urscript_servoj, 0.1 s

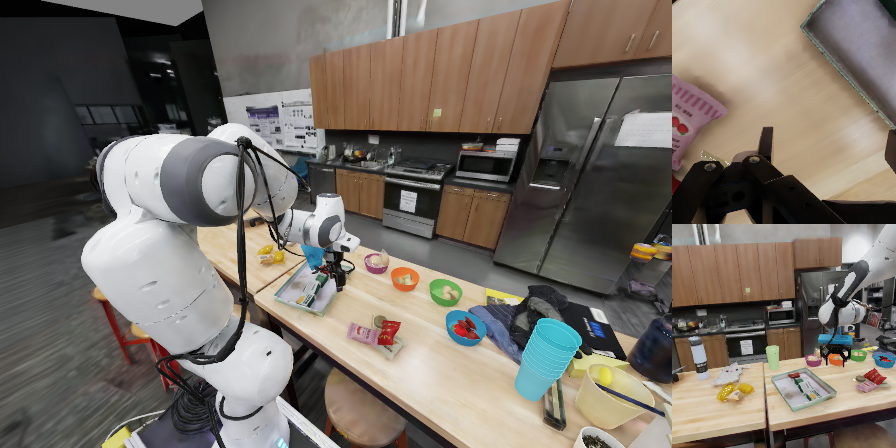R joints 7 -14 -2 -151 -2 139 45, 419 34 134, 0 -1 -100, 64 77 0, 74. Camera -127 -335 701, 75 49 -44, 52 -85 -5
servoj([0.1190, -0.2396, -0.0366, -2.6289, -0.0284, 2.4237, 0.7909])
rq_move(42)

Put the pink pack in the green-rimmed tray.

servoj([0.0388, -0.3471, -0.0609, -2.6896, -0.0327, 2.3722, 0.9266])
